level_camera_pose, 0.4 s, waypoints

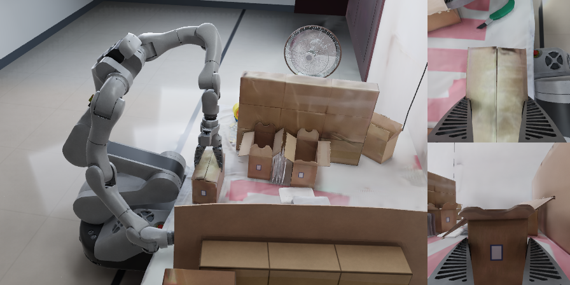R 88 1201 1134, 99 1 12, 12 0 -99, 117. L -23 1146 1475, -3 99 -17, -98 0 20, 108. Camera 1286, 0 56 83, 100 0 0
R522800533599501512512500401117 L494787619497599483402500520108

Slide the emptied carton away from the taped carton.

R522801533599500511511500401113 L494788618497598483402500520120
